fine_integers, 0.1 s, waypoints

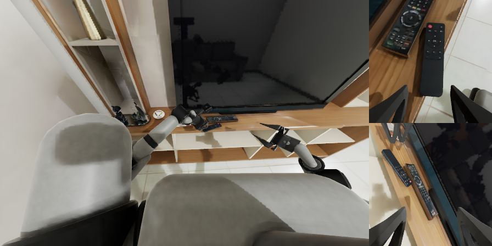R 381 -292 163, 79 58 -18, 48 -40 78, 58. L 508 -59 72, 31 -63 -71, -90 -44 0, 49. Base. Camera 64 61 543, 69 0 -72, 0 -100 -1
38051,-29176,16340,16252,16053,18818,5765,50807,-5919,7200,21922,-13636,9000,4858,0,0,0

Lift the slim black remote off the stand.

38049,-29194,16336,16250,16076,18789,5842,50828,-5888,7209,21966,-13621,9011,4964,519,-126,0
